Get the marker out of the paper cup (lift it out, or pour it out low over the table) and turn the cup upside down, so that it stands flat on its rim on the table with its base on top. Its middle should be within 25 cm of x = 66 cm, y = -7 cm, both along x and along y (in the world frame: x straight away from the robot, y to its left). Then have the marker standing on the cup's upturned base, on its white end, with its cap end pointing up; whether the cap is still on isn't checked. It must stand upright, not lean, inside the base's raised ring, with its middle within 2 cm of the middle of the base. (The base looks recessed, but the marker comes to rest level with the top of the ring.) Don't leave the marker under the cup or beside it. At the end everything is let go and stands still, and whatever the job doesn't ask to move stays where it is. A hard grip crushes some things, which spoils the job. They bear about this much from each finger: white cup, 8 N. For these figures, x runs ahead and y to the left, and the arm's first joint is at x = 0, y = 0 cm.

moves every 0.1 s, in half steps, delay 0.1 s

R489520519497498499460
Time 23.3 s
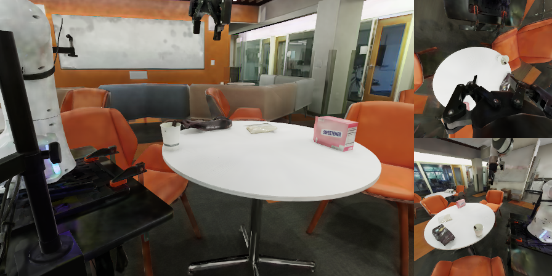C518 R498482442488597522434476571088e396398382

R476540537496496496460
R477542538496496496460
R473552549493496495460
R471556553492496493464
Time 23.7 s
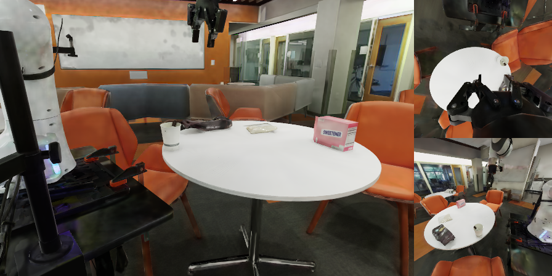C518 R495486446488597521432477570061e396398382

R471560557492494493474
R467566559491494491483
R467568559488494490493
R466568557488494490500
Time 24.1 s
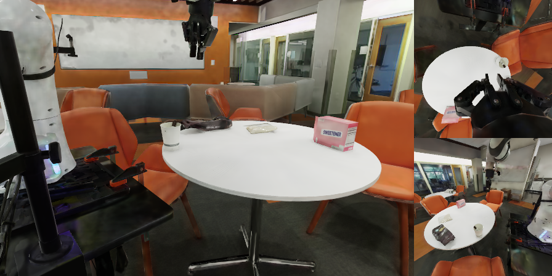C518 R489495455489598517429480568030e397398385

R467568559490494489500
R467566559490494489500
R469566558491494491500
R469566558491494491500
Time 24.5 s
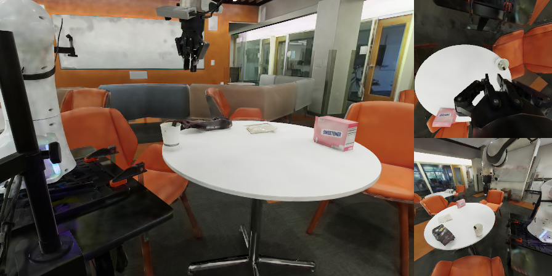C518 R483505464491599512426485565030e399398389

R471568557491494491500
R471566559490496489500
R470568560490496489500
R469568563490494489500
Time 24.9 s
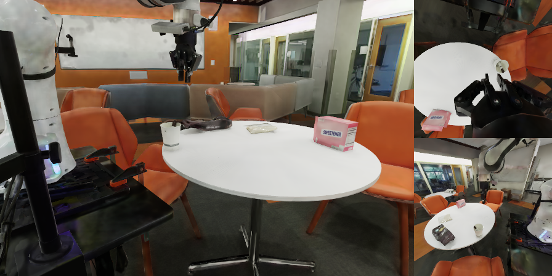C518 R478515472494599508423490563030e402398394

R470566560491494491500
R471568559491494491500
R471570559492494493500
R477564556494494492500
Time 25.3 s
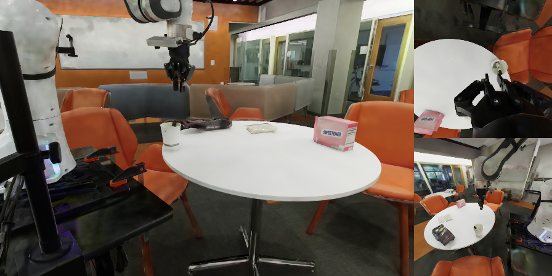C518 R472525481496600504420495560030e406399402

R478564558495494494500
R479566560495494494500
R485556555497496495500
R488556553497496495500
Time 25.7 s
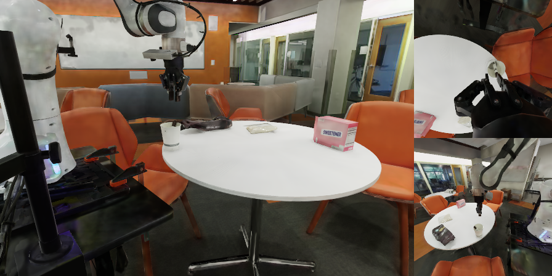C518 R466535488498600501418498557030e409401409

R491550549498496496500
R493546544
R496538540500496496500
R497532535
